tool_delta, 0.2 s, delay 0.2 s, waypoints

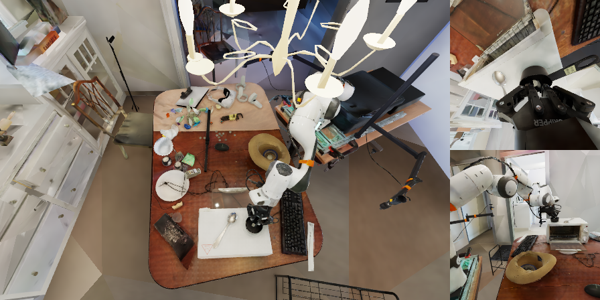R 143 956 199, -27 87 -42, 85 2 -52, 18. Camera 1195, 0 84 55, 100 0 0

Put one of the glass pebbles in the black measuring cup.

R499499502501500501483
